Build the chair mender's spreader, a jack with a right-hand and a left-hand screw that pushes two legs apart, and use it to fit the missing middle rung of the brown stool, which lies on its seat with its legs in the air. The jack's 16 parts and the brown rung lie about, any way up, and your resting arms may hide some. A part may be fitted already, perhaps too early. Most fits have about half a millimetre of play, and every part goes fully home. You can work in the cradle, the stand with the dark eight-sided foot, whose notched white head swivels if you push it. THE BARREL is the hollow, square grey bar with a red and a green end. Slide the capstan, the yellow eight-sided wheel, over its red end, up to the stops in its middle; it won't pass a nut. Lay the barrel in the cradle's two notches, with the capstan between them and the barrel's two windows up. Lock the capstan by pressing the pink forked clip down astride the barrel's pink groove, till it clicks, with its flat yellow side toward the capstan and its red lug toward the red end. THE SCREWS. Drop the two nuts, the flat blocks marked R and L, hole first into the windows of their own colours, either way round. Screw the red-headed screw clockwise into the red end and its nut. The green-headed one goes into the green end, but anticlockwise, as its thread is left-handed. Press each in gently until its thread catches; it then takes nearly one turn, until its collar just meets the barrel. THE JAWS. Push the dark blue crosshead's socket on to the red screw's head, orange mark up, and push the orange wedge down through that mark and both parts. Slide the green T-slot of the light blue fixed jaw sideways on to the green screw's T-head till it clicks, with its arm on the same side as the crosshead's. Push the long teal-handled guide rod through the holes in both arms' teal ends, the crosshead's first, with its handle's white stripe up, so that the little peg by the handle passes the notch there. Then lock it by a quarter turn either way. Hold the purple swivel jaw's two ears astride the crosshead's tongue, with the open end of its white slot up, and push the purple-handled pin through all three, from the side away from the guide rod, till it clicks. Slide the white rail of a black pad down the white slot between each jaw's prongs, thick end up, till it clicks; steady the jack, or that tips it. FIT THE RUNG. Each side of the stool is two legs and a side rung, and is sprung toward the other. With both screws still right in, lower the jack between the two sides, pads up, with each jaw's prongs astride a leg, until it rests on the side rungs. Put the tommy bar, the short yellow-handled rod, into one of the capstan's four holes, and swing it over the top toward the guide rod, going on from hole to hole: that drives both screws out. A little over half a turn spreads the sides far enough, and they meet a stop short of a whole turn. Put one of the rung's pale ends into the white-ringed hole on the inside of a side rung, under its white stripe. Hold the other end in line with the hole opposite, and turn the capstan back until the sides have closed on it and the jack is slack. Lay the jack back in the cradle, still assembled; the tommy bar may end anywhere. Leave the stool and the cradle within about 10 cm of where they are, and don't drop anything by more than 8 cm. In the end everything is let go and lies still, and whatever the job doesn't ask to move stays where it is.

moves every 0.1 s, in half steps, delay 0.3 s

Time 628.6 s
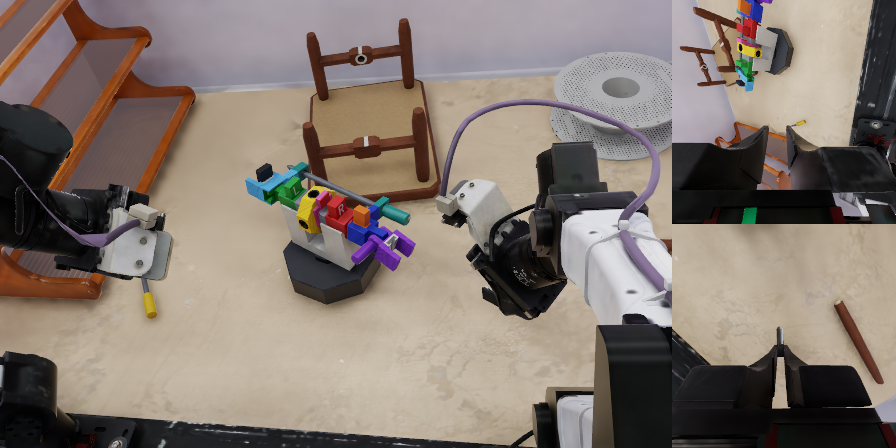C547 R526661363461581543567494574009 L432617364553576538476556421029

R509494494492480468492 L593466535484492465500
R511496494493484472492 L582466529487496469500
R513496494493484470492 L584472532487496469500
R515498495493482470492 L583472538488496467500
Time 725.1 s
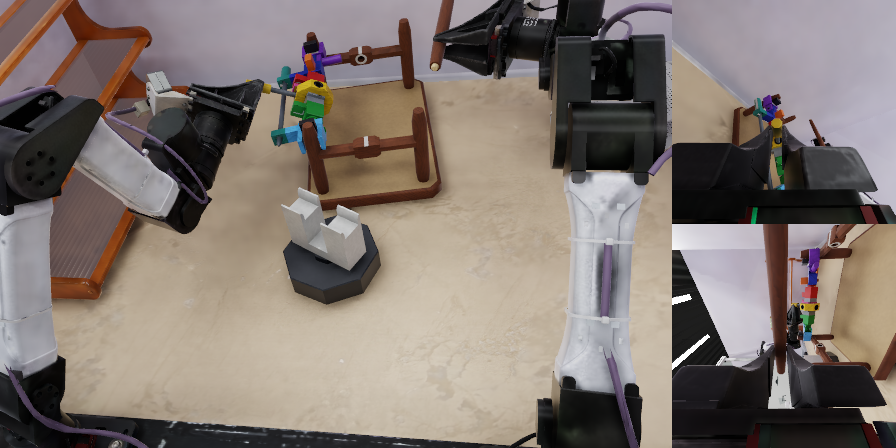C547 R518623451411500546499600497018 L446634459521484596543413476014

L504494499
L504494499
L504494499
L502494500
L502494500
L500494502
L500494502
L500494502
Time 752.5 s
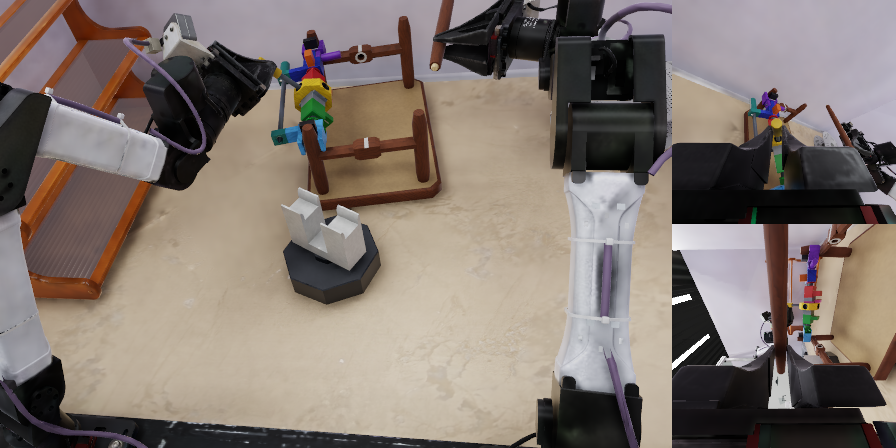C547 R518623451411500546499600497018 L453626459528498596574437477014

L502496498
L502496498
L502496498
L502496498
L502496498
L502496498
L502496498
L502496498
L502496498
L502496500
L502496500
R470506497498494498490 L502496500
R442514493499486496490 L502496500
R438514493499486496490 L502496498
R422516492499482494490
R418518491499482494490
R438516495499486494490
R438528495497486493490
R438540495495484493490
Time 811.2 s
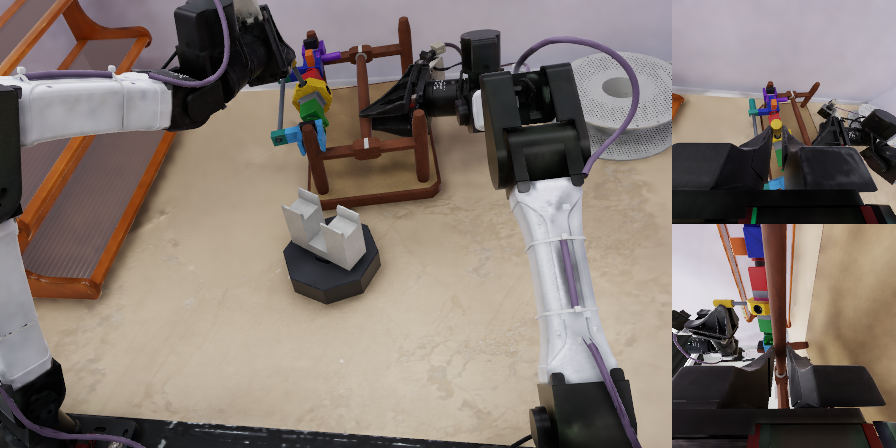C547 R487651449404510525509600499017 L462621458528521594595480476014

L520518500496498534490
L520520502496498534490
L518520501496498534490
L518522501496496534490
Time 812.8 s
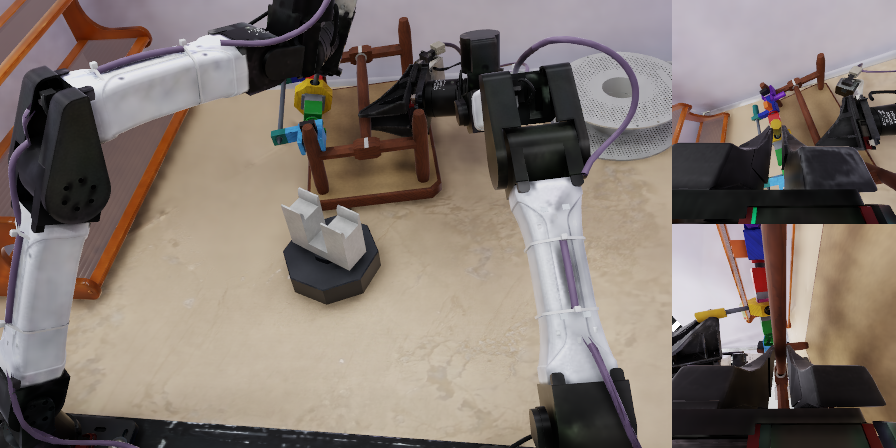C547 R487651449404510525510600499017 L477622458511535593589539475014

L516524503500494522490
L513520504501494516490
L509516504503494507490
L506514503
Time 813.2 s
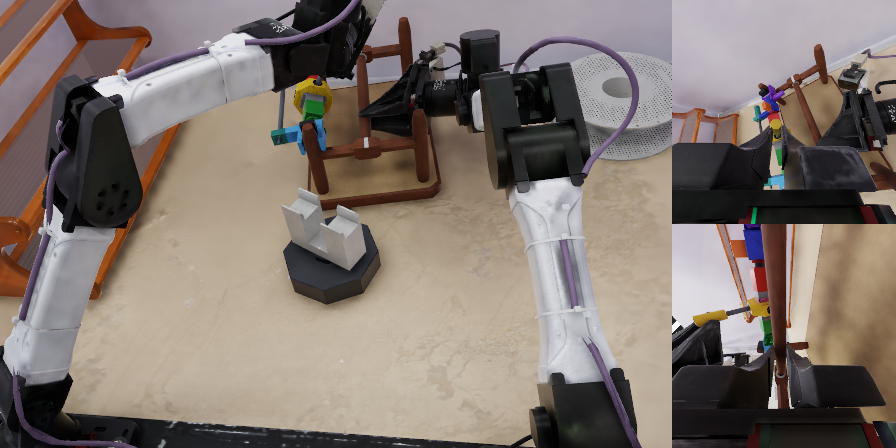C547 R487651449404510525510600499017 L480624458505537593582552475014

L497510506501496492490
L493508507502494488490
L488506508503494484490
L484502507502494476490
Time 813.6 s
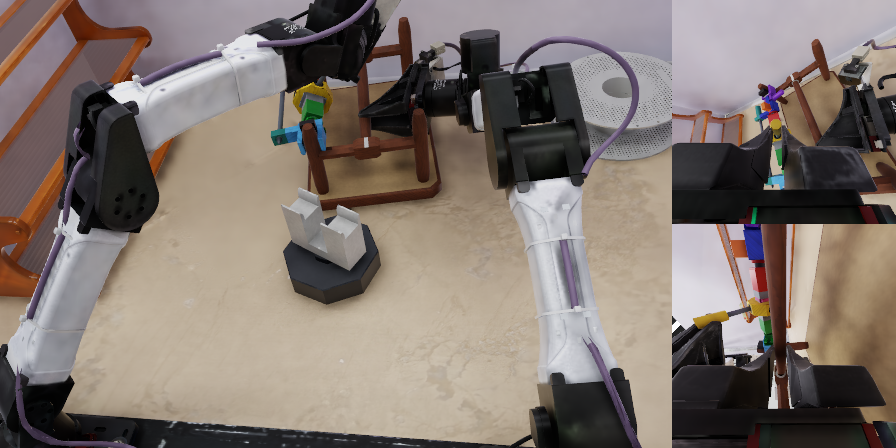C547 R487651449404510525510600499017 L481625458503537593578557475014

L480500507501496470490
L485500503501498472490
L489502504500498476490
L493504505499496482490
L493504505499496484490
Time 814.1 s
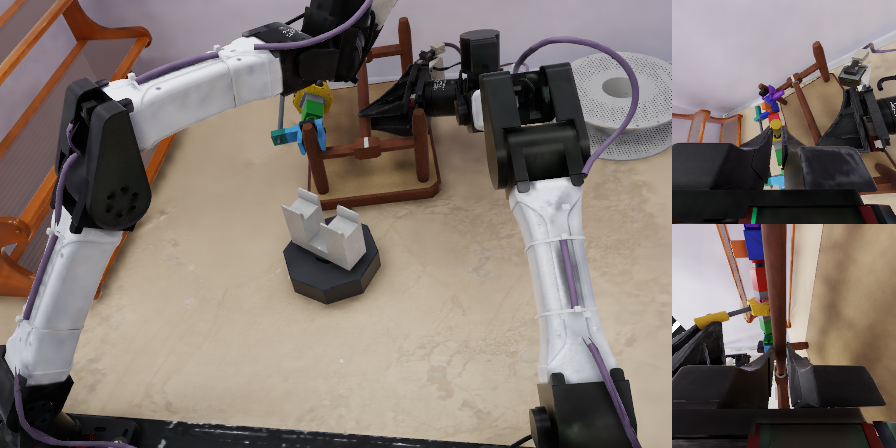C547 R487651449404510525510600498017 L481625458505536593580554475014

L493504505499496484490
L493504505499496484490
L495506505499496486490
L497506504498496489490
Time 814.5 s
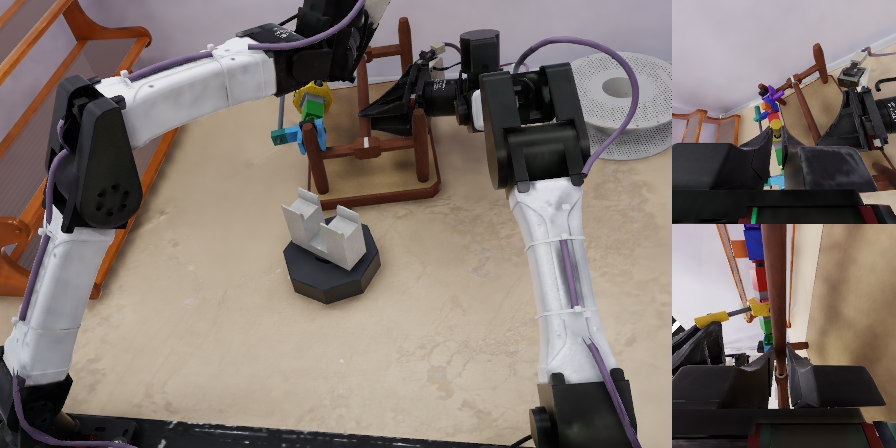C547 R487651449404510525510600498017 L480624458506535593582552475014

L499508504499498494490
L500508502
L500508502
L500508502
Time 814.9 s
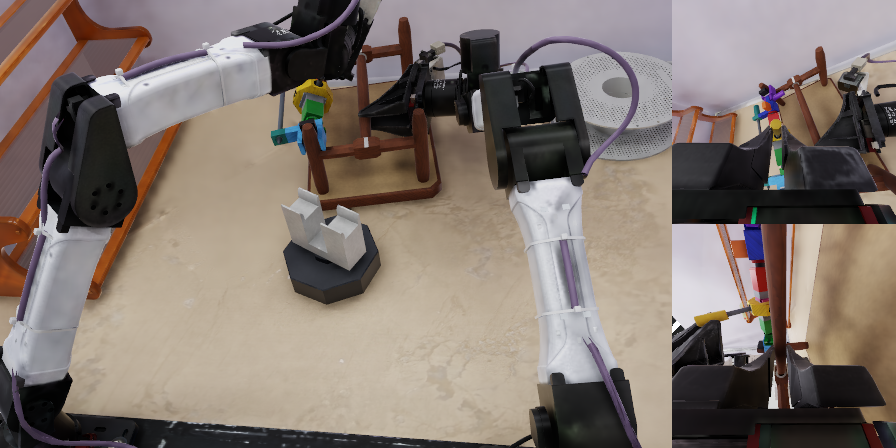C547 R487651449404510525510600498017 L479624458506535593585547477014

L502508502
L502508502
L502508502
L500508502
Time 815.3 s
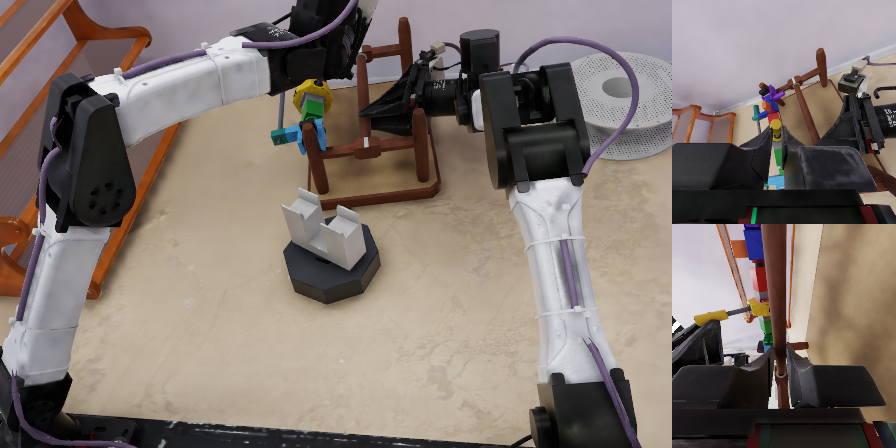C547 R487651449404510525510600498017 L479624458506535594586546477014

L502508502
L500508502
L500508502
L500506500
L502506500
L502506500
L500506502
L500506500
L500506500
L504506499497500504490
L507506497
L507502495497502506490
L509498496497502506490
L511492496
L513488494
L515482495
L518476493
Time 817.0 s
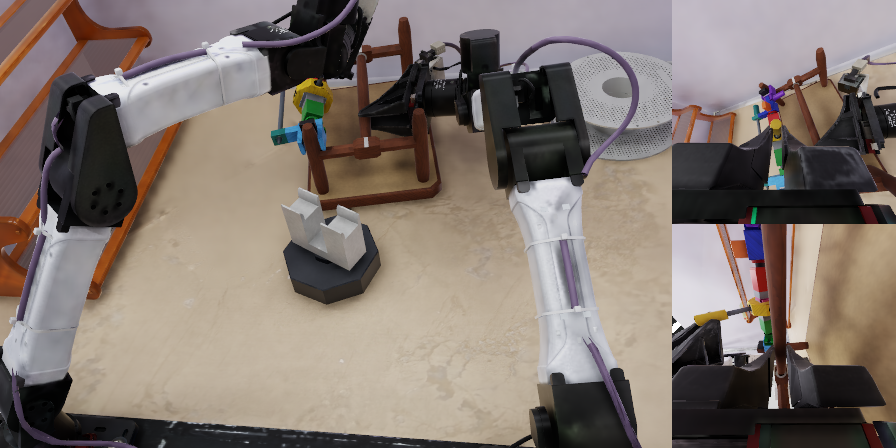C547 R487651449404510525510600498017 L479624459506535593586546477014

L521468494502500498490
L523460494505500497490
L521460496505500495490
L517460497507500493490
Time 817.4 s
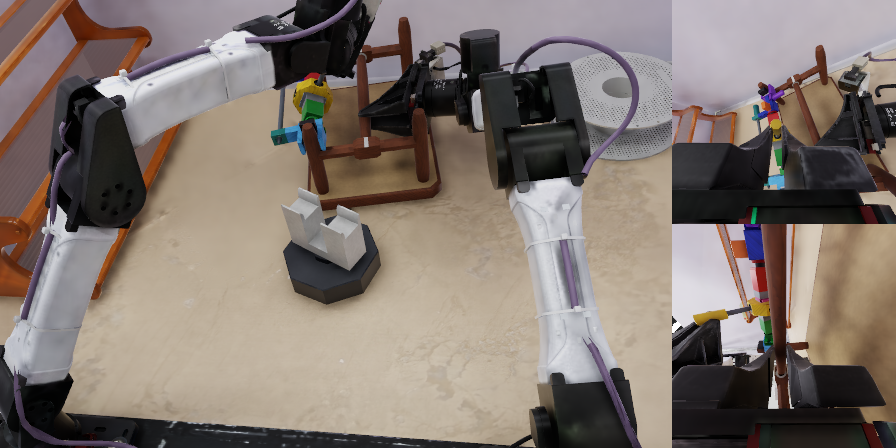C547 R487651449404510525510600498017 L480624459505538592584548476014

L517460495508500491490
L515460495510500490490
L515460495510500490490
L515460495510500490490
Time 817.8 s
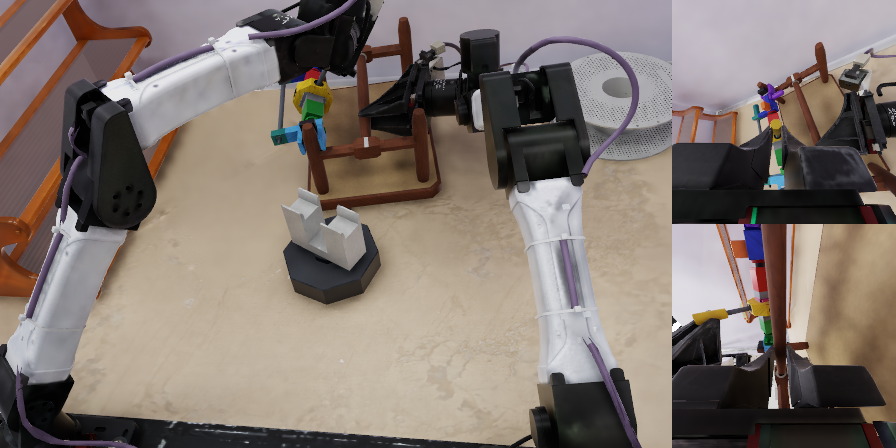C547 R487651449404510525510600498017 L480624459504540592583549475014

L515462495508500489490
L515462495508500489490
L515462497508500489490
L511468498508500491490
L509478498505502495490
L504486499
L498490502
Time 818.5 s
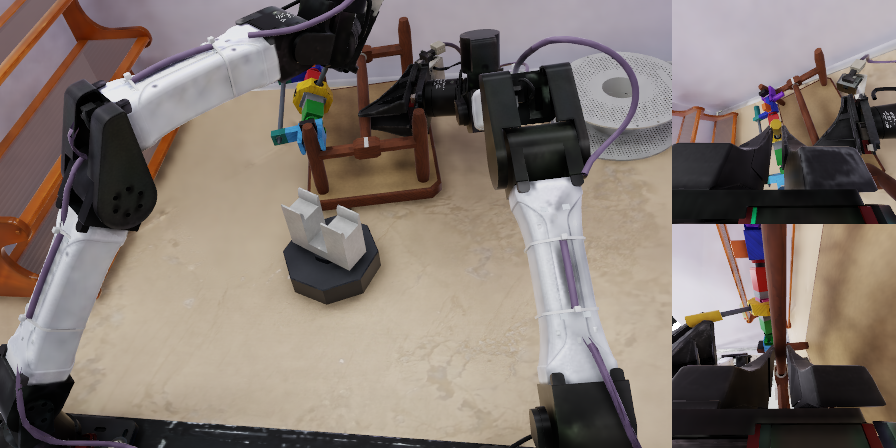C547 R487651449404510525510600498017 L481622459505538593584548476014

L491492504
L489494506
L489494504
L491494502
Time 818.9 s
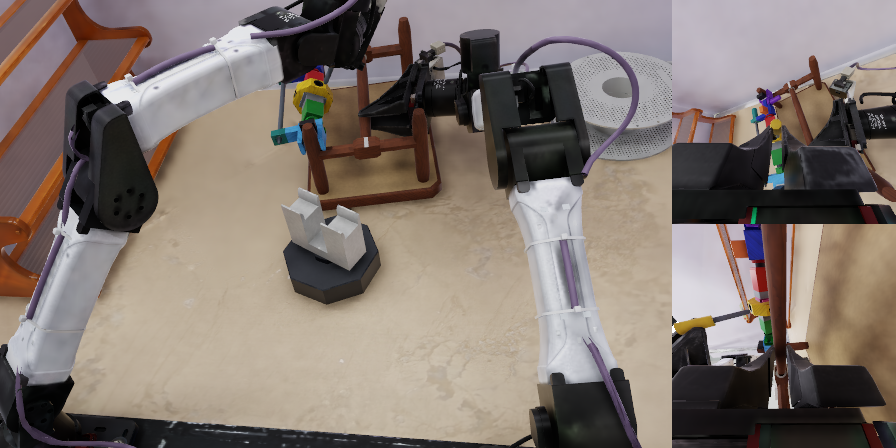C547 R487651449404510525510600498017 L484621458507536593585547476014

L494494501
L494494501
L494494501
L494494501
L494494501
L494494501
L494494499
L496494499
L498498498
hold
L496496501500500490490
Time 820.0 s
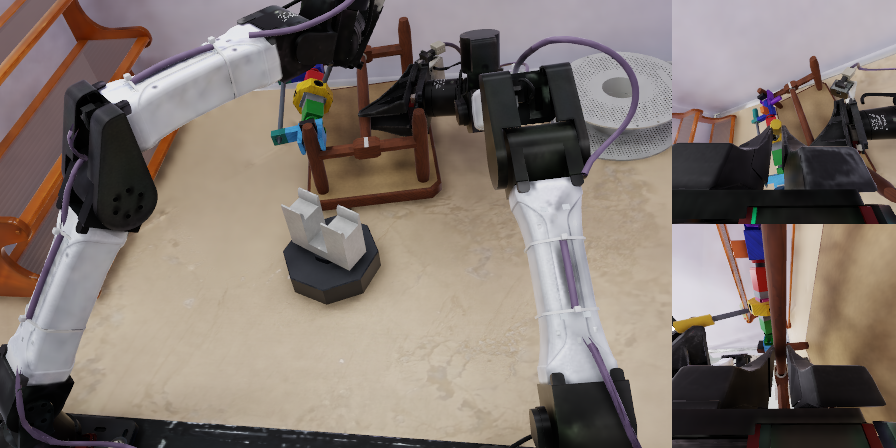C547 R487651449404510525510600498017 L483620458507536593585547476014

L491486504502500478490
L491474506502502466490
L492466509504502456490
L486468508506502446490
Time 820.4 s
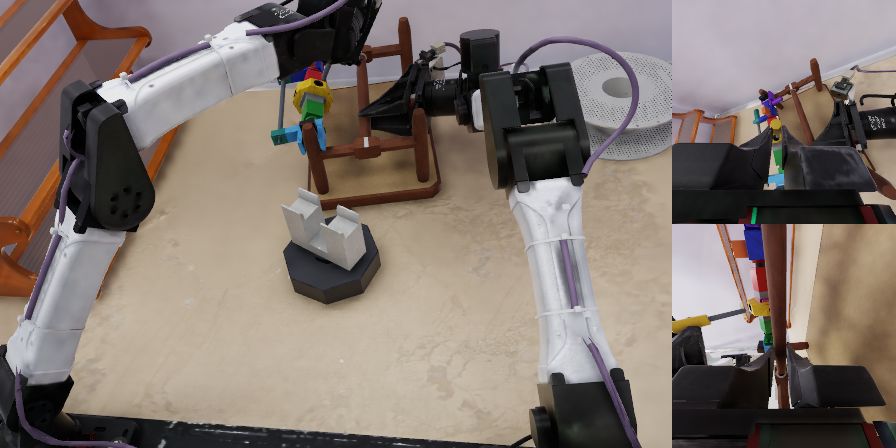C547 R487651449404510525510600498017 L483619458508536593585546476014

L477480502503504442490
L467492500501506437490
L465490504504506434490
L466490506505506430490
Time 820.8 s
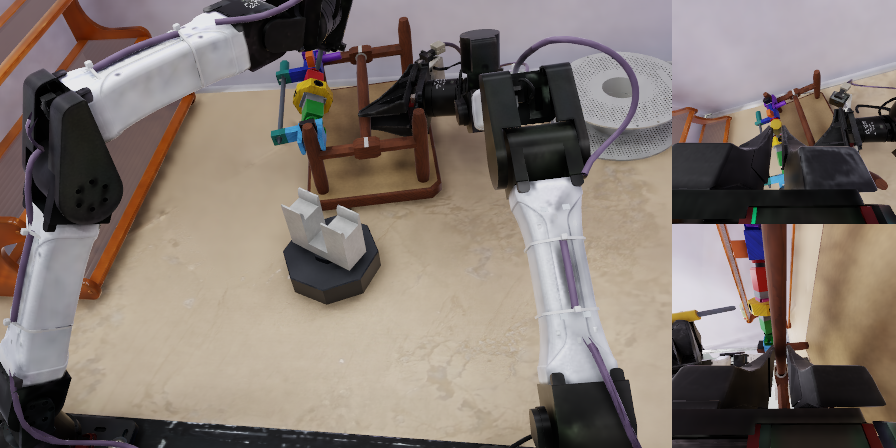C547 R487651449404510525510600498017 L478613459513533593592532476014

L471490505507506430490
L475496504507508430490
L475500502507508430490
L475504502505510428490
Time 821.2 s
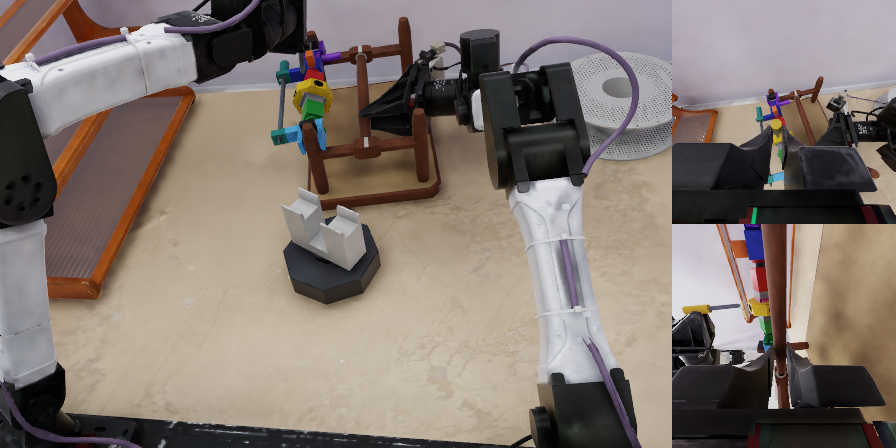C547 R487651449404510525510600498017 L467612458521529593597507476014

L473504501505510428490
L473506501507510428490
L473506501509510428490
L476510500509510430490
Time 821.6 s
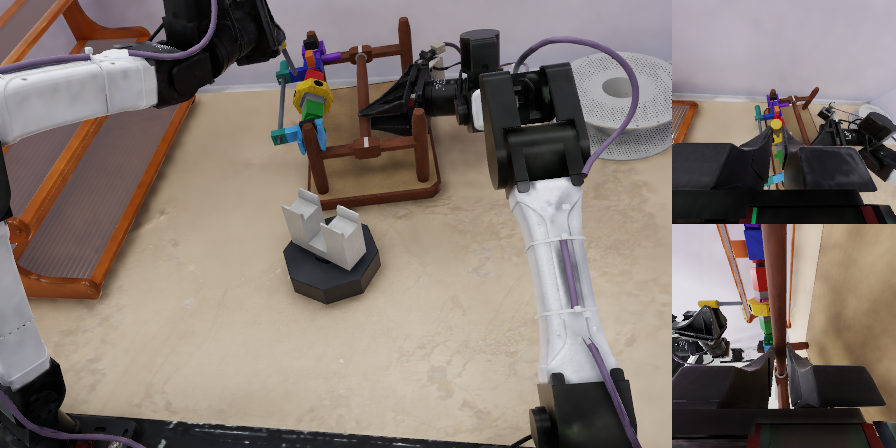C547 R487651449404510525510600498017 L459613458528521594595480476014

L474512497509512430490
L474514497509512430490
L474514495509512430490
L476514496511510429490
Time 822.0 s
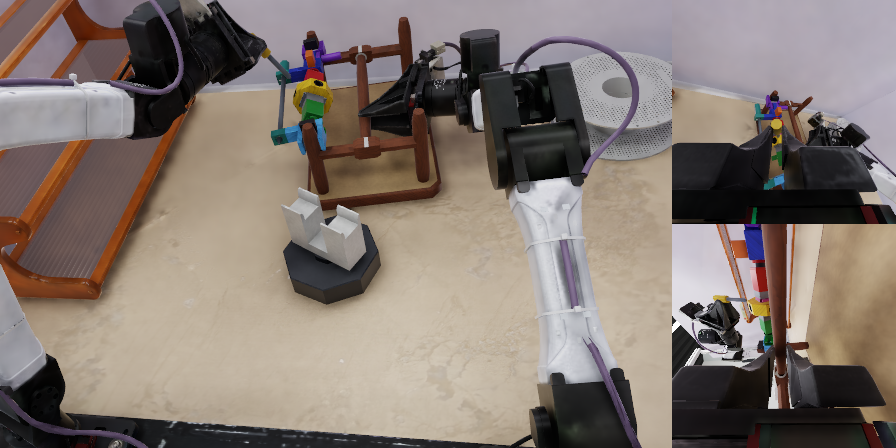C547 R487651449404510525510600498017 L451617459533511594585453476014

L476526498511510431490
L490548498504508444490
L502568500497508461490
L513566496495508473490
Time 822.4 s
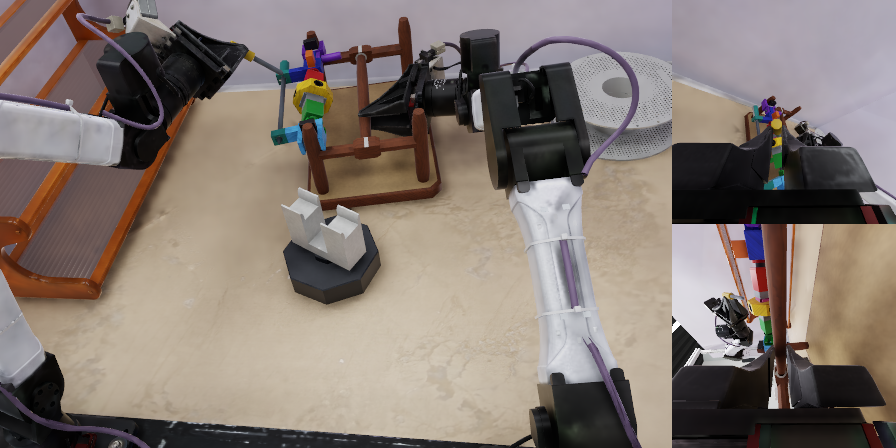C547 R487651449404510525510600499017 L443617458535497594567431473014

L515558495495508481490
L513558494495508485490
L513564496492506488490
L511570496491506492490
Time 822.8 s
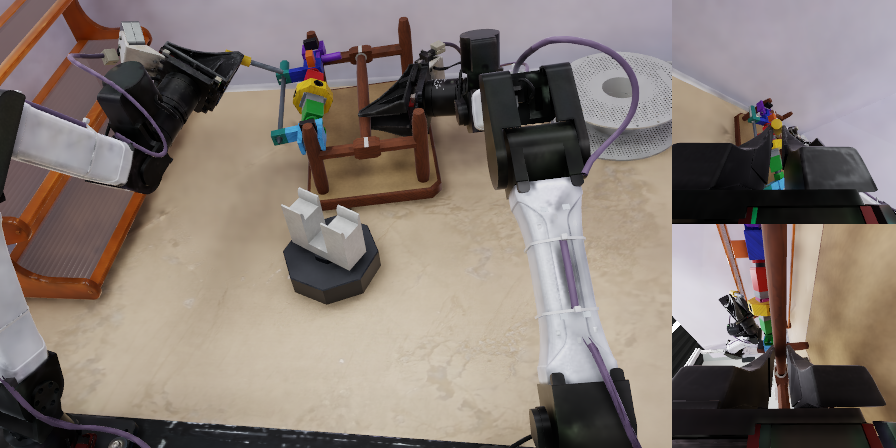C547 R487651449404510525510600499017 L442621459534489593553420471014

L511574496489506494490
L509576496489506494490
L509570496489506494490
L509564496491504496490
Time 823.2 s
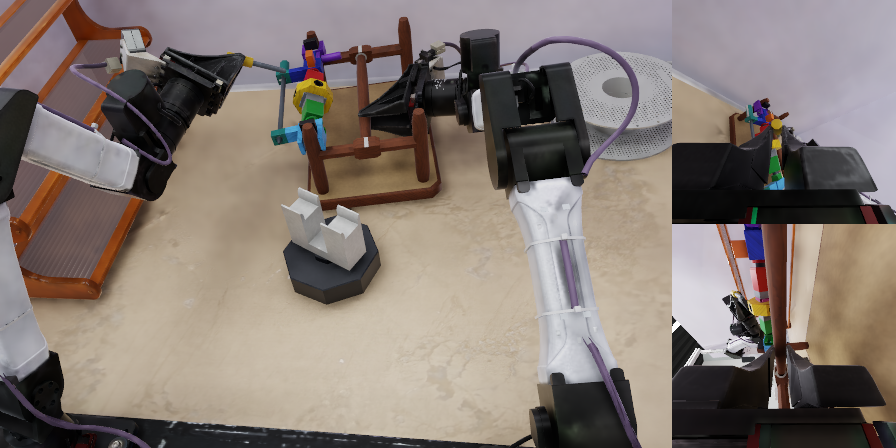C547 R487651449404510525510600499017 L442622459534486593548418470014

L509558496490504498490
L507556495490504498490
L507558495490504500490
L507558495490504500490
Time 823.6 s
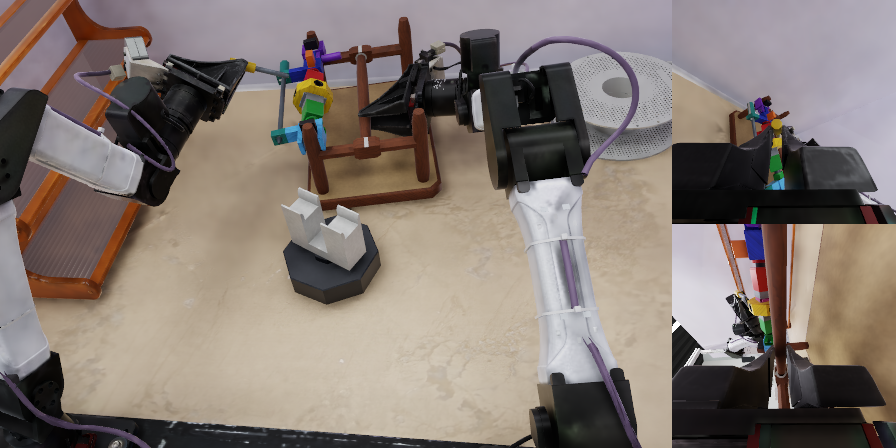C547 R487651449404510525510600499017 L442624459534486593546417470014

L507554495490504500490
L507536497494502501490
L505510497
L504492499
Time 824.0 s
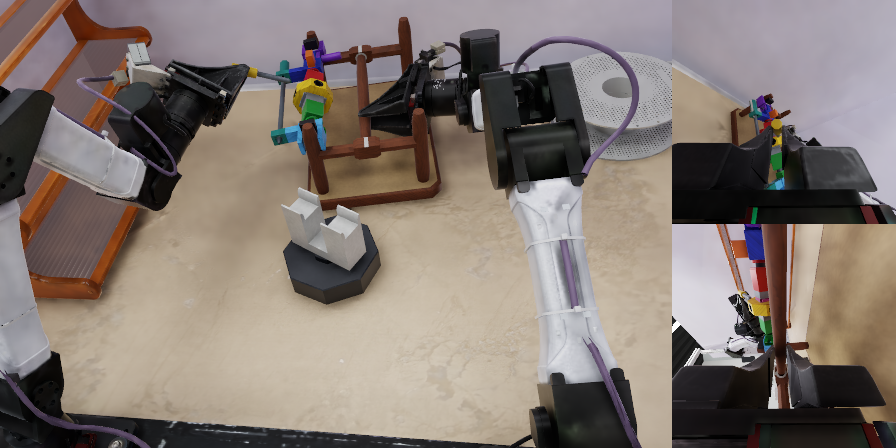C547 R487651449404510525510600499017 L443628459535488593546416472014

L500490500
L500494500
hold
hold
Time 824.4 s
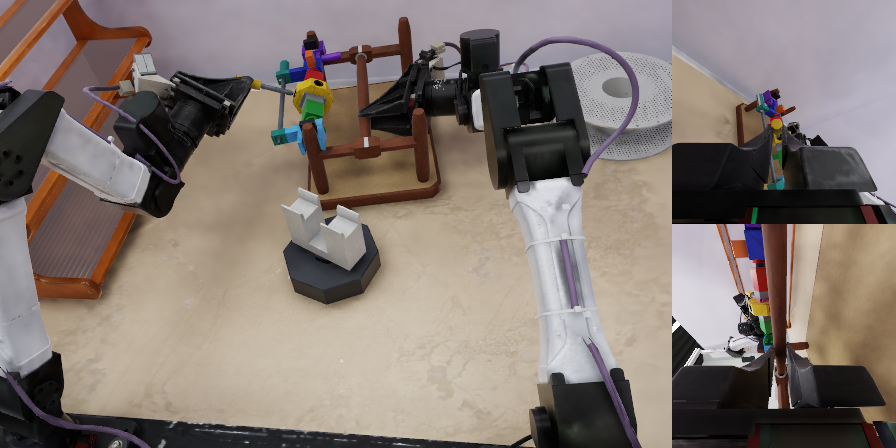C547 R487651449404510525510600499017 L443632459535490593546415473014

hold
L498500500496504497490
L500502500495506495490
L505502497495506495490
L509502498494506497490
L506504499
L508506499
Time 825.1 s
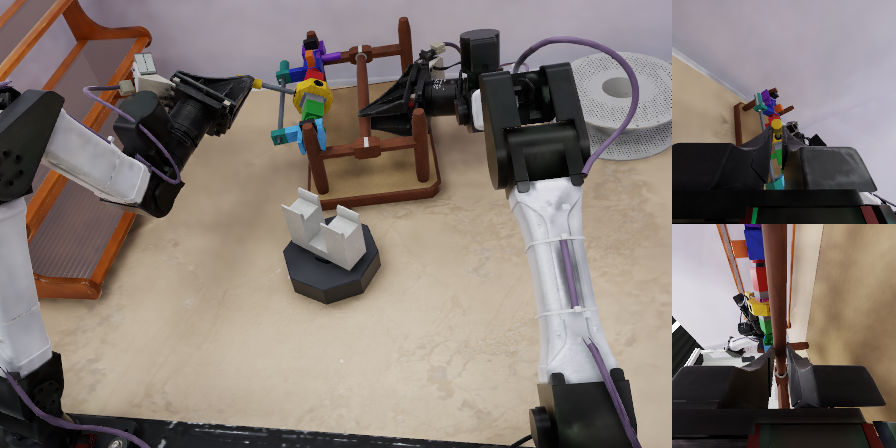C547 R487651449404510525510600499017 L443632458537489592544415473014

L510508500
L512508500
L510510502
L512510502
L516512503
L520514504
L522516504
L524514504
L524510504
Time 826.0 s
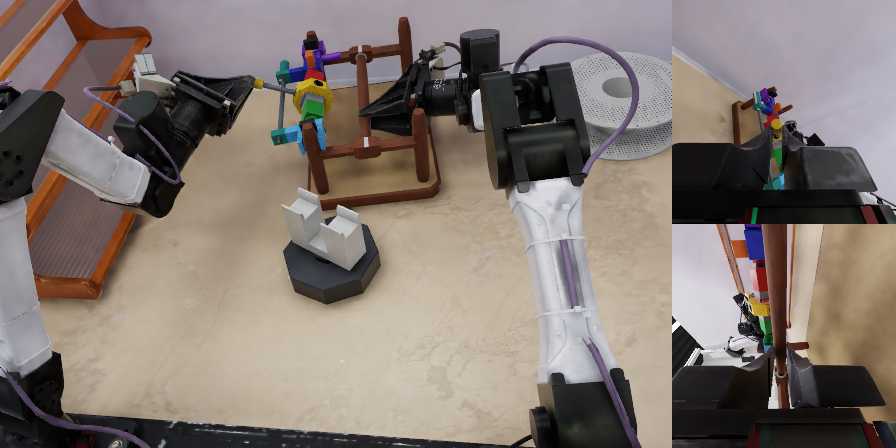C547 R487651449404510525510600499017 L444632458537490592543414473014

L524510504
L524510502
L522508504
L520508504
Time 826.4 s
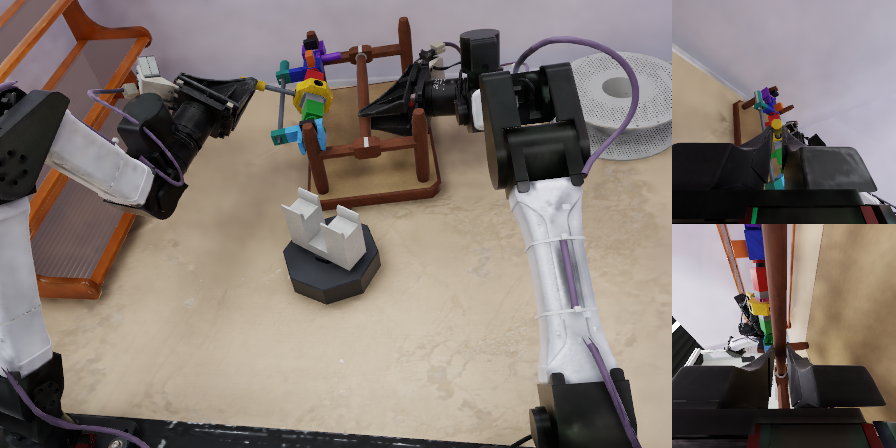C547 R487651449404510525510600499017 L444633458536490593543414473014

L518506503
L518506503
L514506503
L510504502
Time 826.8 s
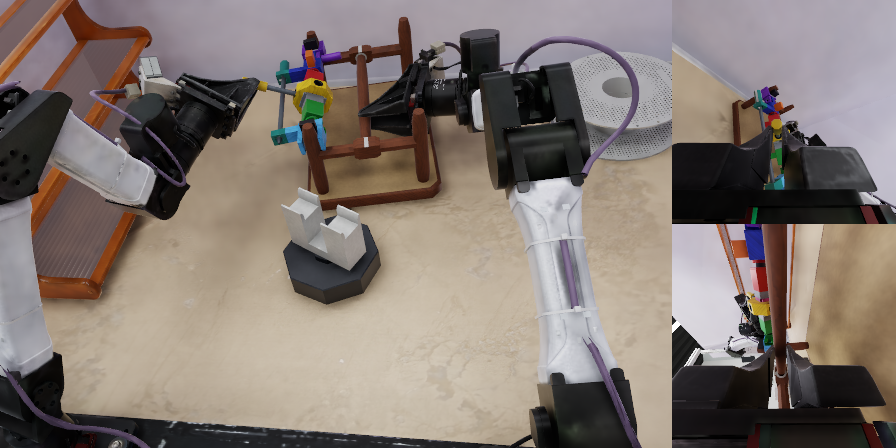C547 R487651449404510525510600499017 L445633458537490593543414474014

L506502501
hold
hold
hold
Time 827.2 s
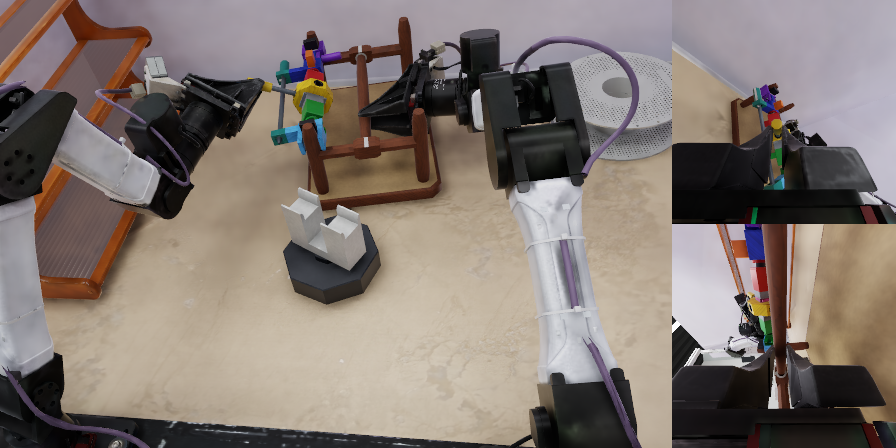C547 R487651449404510525510600499017 L447634459537490592543414474014

hold
L504500501499500508490
L506500503497500514490
L508498501496498524490
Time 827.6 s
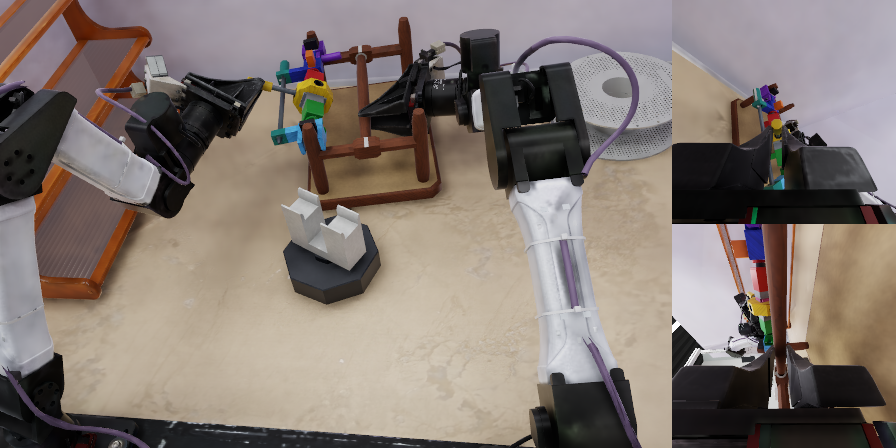C547 R487651449404510525510600499017 L447634459537491592543414474014

L510498500496498534490
L513492496496498542490
L515490497496498544490
L515490495496498544490
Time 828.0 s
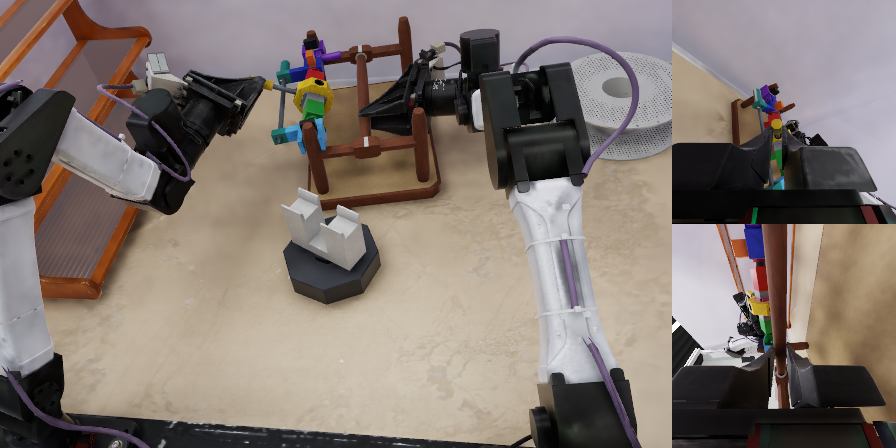C547 R487651449404510525510600499017 L447633460538492592545415474014

L515490495498498542490
L518490493498498542490
L518490493498498542490
L518492493498498542490
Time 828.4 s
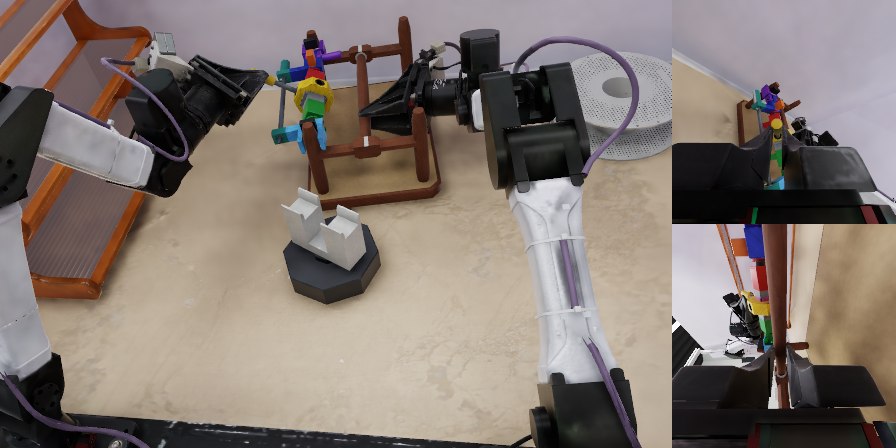C547 R487651449404510525510600499017 L449631460538499592558423475014

L518494493498498542490
L516494493496498542490
L516496491496498542490
L516498491497498540490
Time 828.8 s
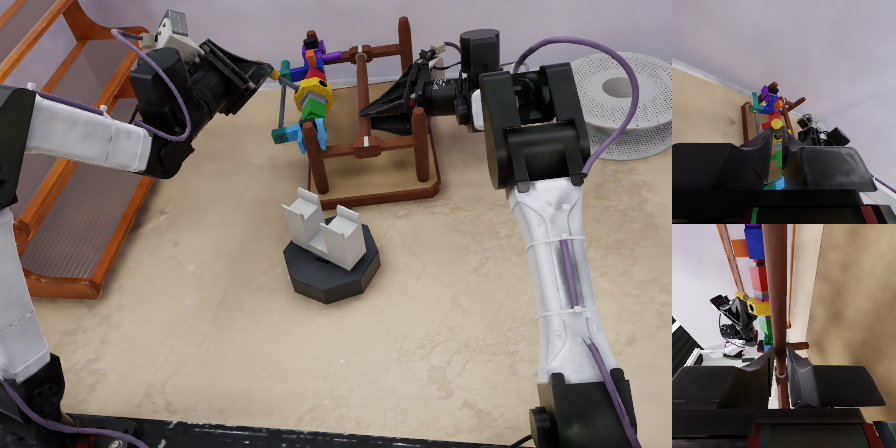C547 R487651449404510525510600499017 L452628460538505592570433475014

L516498491497498540490
L514500490497498540490
L514500490497498540490
L516500491497500540490
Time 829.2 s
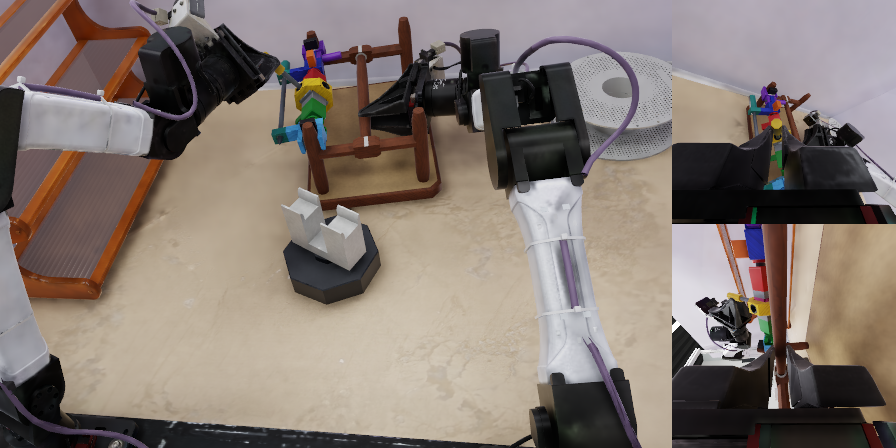C547 R487651449404510525510600499017 L455625460536511593580446475014

L516502489499500540490
L516502491499500540490
L516504493499500540490
L515506495497500538490
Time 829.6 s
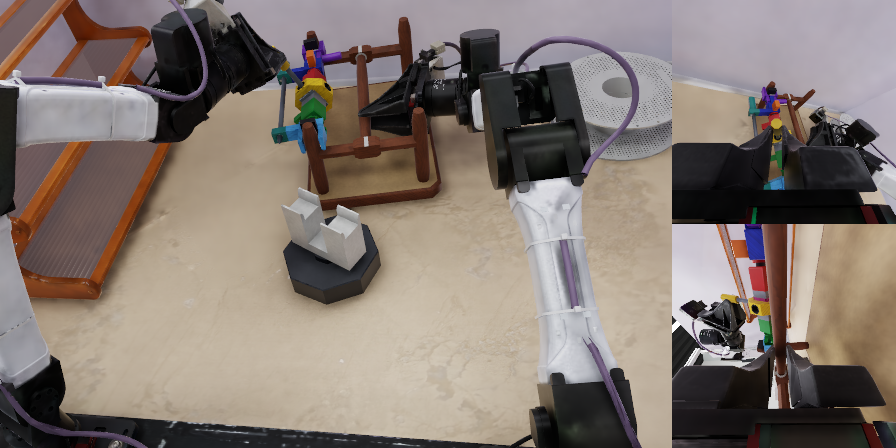C547 R487651449404510525510600499017 L458623460534517593588459476014

L515506495497498538490
L515506495497498538490
L515508495499498538490
L513508494499498538490
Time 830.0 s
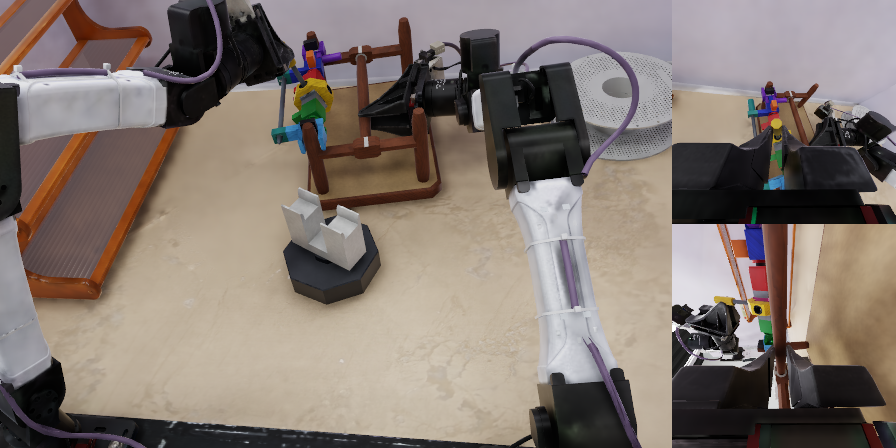C547 R487651449404510525509600499017 L461622459531522592593474475014

L513508494499498538490
L513508494497498538490
L513510494497496538490
L511510494497496538490
